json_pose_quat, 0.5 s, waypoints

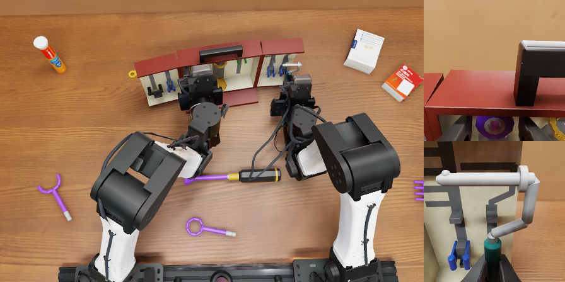R 478 -171 88, 99 1 -12, 1 -100 0, 10. L 476 64 156, 99 13 -5, 13 -99 1, 36. Camera 31 36 919, 32 -1 -95, -3 -100 0
{"right": {"position": [0.478, -0.171, 0.088], "rotation": [0.001, -0.750, -0.004, -0.661], "gripper": 0.010}, "left": {"position": [0.476, 0.064, 0.156], "rotation": [0.042, -0.722, -0.052, -0.688], "gripper": 0.036}}

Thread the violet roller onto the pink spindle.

{"right": {"gripper": 0.000}, "left": {"position": [0.429, 0.065, 0.169], "rotation": [0.040, -0.726, -0.065, -0.684], "gripper": 0.000}}
